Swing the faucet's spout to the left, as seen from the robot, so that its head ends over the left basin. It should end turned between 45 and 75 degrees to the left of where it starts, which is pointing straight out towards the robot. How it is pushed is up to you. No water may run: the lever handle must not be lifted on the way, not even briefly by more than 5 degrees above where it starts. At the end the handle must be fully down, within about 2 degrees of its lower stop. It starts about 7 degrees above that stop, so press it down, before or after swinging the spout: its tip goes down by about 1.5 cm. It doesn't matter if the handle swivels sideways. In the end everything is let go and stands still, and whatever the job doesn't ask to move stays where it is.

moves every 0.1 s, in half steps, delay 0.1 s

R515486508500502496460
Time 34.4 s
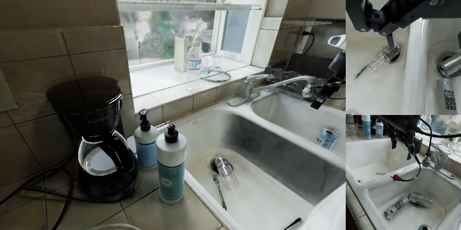C532 R619568372482598504427489433088e678471263

R530472517497504492460
R555452536497506490460
R576436552496506486460
R597436571496508486460
R606446584494506485460
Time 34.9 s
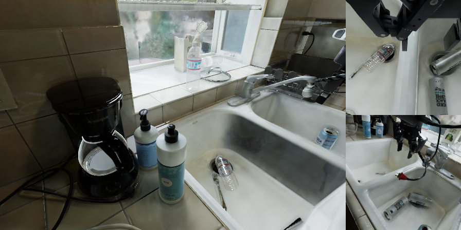C532 R626561377486599504424492435044e677470265

R604466601494504485460
R598480612494504485466
R570494621492504483476
R549502625492504483486
R508508618492502481500
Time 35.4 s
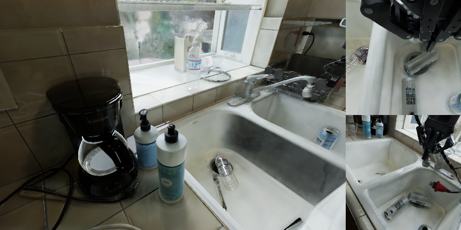C532 R642557394492600504420496440000e672469276

R478512607492502481500
R454508570492500485500
R434502536495500491500
R429494498495502495500
R433488474
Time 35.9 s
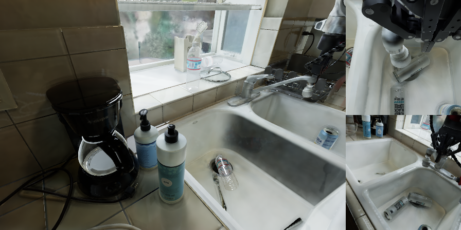C532 R636560406499600501420500440000e664469290

R432484455
R431486444
R416488435
R405490430
R392490434
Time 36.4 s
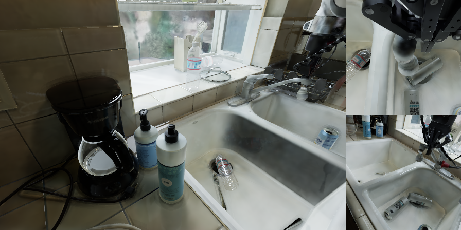C532 R622560400500600500420500440000e662469289

R386490437
R379490450
R377492460
R374492476
R373494495
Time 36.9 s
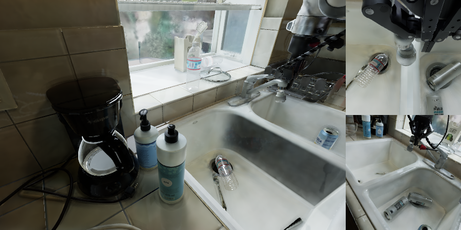C532 R601559391500600501420501440000e660469288

R380494510
R389496519
R410496521
R424496519
R466484522
